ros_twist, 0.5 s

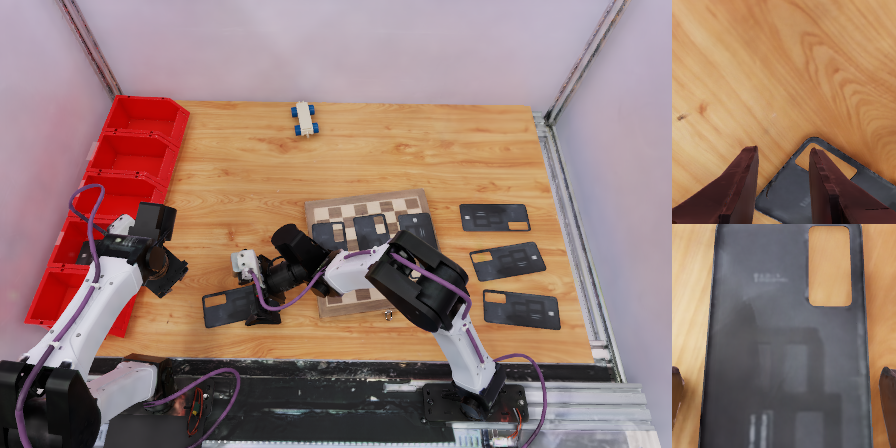R 195 160 19, -25 88 -41, 96 26 -2, 92. L 211 304 91, 32 26 -91, 78 -62 9, 23. Camera -157 -26 992, 49 0 -87, 2 -100 1

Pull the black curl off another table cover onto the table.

right_twist: {linear: {x: -0.001, y: -0.001, z: 0.000}, angular: {x: 0.00, y: 0.00, z: 0.01}}
right_gripper: {position: 0.092}
left_twist: {linear: {x: -0.062, y: -0.062, z: -0.039}, angular: {x: 0.09, y: -0.16, z: -0.62}}
left_gripper: {position: 0.023}
